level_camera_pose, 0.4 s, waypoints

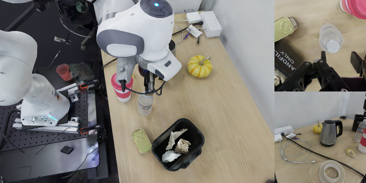R 44 583 321, 0 100 0, 2 0 100, 50. Camera 822, 0 89 46, 100 0 0
R511646330500600500502500600050

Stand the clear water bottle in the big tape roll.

R510657329500600500502500600050
